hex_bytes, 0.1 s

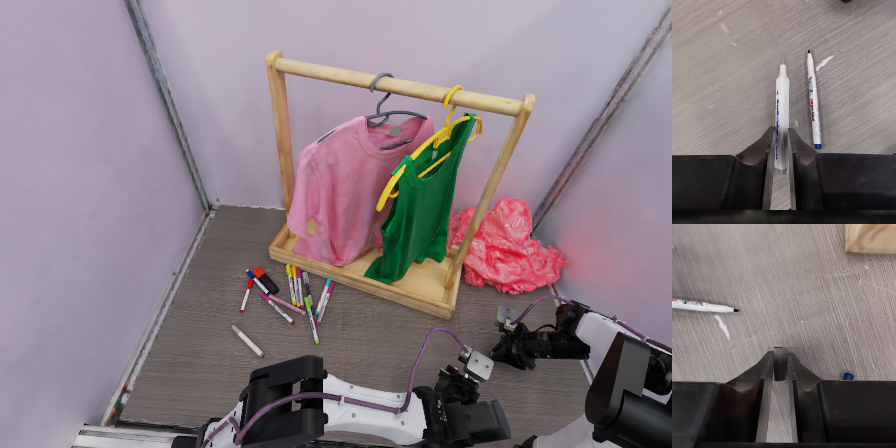R 404 815 334, -67 68 29, 38 -2 92, 12. L 254 786 236, 41 61 67, 83 5 -55, 12. Camera 864, 1 73 69, 100 -1 0

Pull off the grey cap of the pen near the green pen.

7948287EB78C7FA859FFF7E783983A8097FE7B1FFF
